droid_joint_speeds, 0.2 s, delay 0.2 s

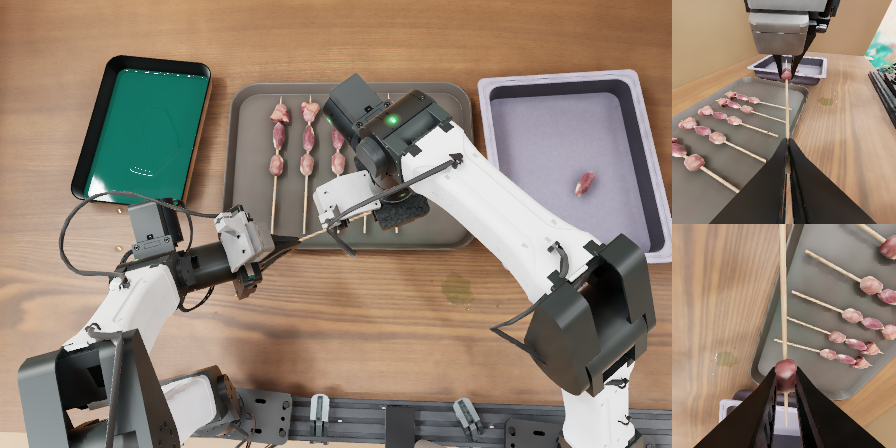R joints 45 121 108 -74 2 -72, 303 41 123, 4 1 -100, 89 45 4, 18. L joints 21 78 23 -17 70 72, 236 172 105, 43 -84 -32, -89 -46 1, 3. Camera 32 53 880, 29 7 -95, 11 -99 -4

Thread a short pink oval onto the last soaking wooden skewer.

[0.02, 0.00, 0.01, 0.01, -0.02, 0.02, 0.89, 0.01, 0.02, 0.02, -0.03, 0.00, 0.04, 1.00]
